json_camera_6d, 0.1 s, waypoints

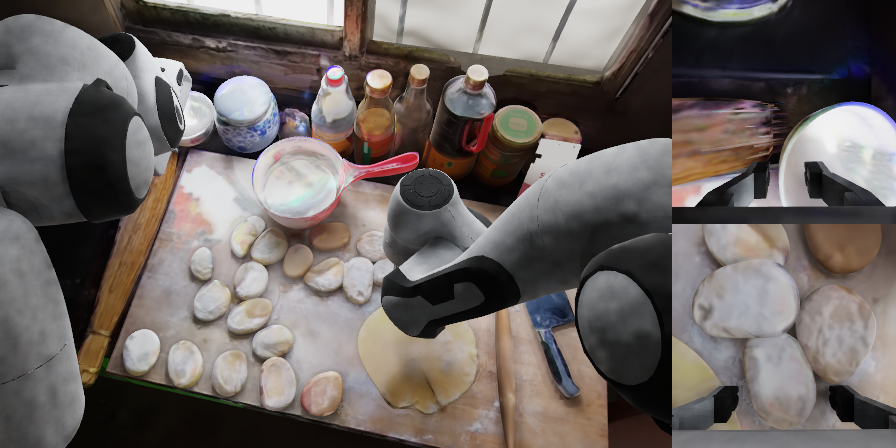R 117 81 939, 0 45 89, 18 -88 44, 78. L -308 -169 1034, 4 28 96, 20 -94 27, 29. Camera 889, 0 -45 -89
{"right": {"position": [0.117, 0.081, 0.939], "rotation": [-0.984, -0.155, 0.082, 0.176, -0.881, 0.439], "gripper": 0.078}, "left": {"position": [-0.308, -0.169, 1.034], "rotation": [-0.979, -0.182, 0.095, 0.201, -0.942, 0.270], "gripper": 0.029}}

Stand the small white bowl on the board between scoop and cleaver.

{"right": {"position": [0.117, 0.081, 0.939], "rotation": [-0.984, -0.155, 0.083, 0.176, -0.881, 0.439], "gripper": 0.078}, "left": {"position": [-0.308, -0.167, 1.033], "rotation": [-0.979, -0.182, 0.092, 0.201, -0.940, 0.276], "gripper": 0.031}}
